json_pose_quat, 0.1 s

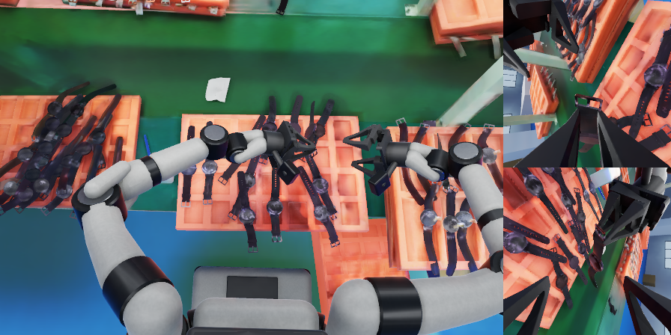R 410 -219 223, 21 82 -53, 43 41 80, 79. L 425 -120 198, 9 -89 -45, -42 38 -82, 18. Camera 53 15 1171, 31 1 -95, 4 -100 1
{"right": {"position": [0.410, -0.219, 0.223], "rotation": [0.017, -0.244, -0.840, -0.484], "gripper": 0.079}, "left": {"position": [0.425, -0.120, 0.198], "rotation": [0.076, 0.209, -0.826, 0.518], "gripper": 0.018}}

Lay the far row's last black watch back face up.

{"right": {"position": [0.403, -0.248, 0.232], "rotation": [-0.033, -0.217, -0.877, -0.428], "gripper": 0.080}, "left": {"position": [0.433, -0.134, 0.184], "rotation": [0.041, 0.171, -0.867, 0.467], "gripper": 0.012}}
